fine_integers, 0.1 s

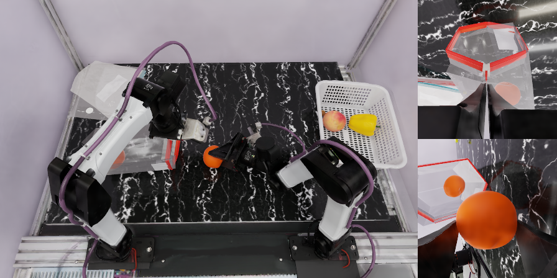R 287 9 65, 53 78 -33, 2 -40 -92, 72. L 289 167 200, 14 -18 -97, -96 21 -17, 2. Camera -166 45 941, 51 -1 -86, -1 -100 0
28710,854,6485,-19126,3420,-5638,7153,28931,16744,19993,19421,-24389,3534,209

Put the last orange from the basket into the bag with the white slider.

29136,6669,7822,-17911,3304,-5241,4722,28955,16732,19998,19422,-24391,3549,0
